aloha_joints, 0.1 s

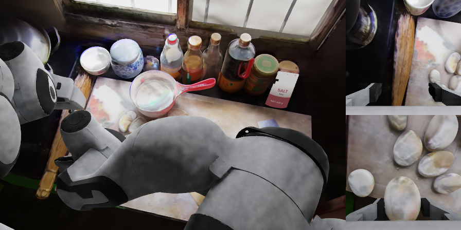R joints 47 38 18 -110 -3 139 93, 242 274 64, -20 -4 -98, 27 -96 -1, 53. L joints -8 8 32 -149 -10 155 67, 401 455 132, 0 0 -100, 17 -99 0, 78. Camera 85 23 889, 44 9 -89, 20 -98 0
[-0.147, 0.136, 0.557, -2.592, -0.180, 2.702, 1.178, 1.00, 0.821, 0.664, 0.315, -1.922, -0.052, 2.430, 1.629, 0.68]

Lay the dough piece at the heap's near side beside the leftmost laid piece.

[-0.147, 0.136, 0.557, -2.592, -0.180, 2.702, 1.178, 1.00, 0.902, 0.741, 0.296, -1.836, -0.116, 2.414, 1.611, 0.66]
